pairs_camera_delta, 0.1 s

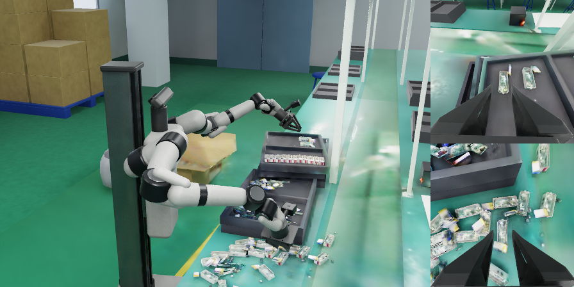R 218 333 1489, 22 69 69, 88 17 -45, 34. L 406 -72 2248, 79 62 1, -25 34 -91, 34. Base. Camera 875, 0 -94 -34

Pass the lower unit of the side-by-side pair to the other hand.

R: rotation rx=+0.0 ry=-0.1 rz=-0.1 grip=-1 | L: position x=+0 y=+0 z=-1 rotation rx=-0.1 ry=+0.2 rz=+0.1 grip=+1 | base forward=+0 left=+0 turn_left=+0.0
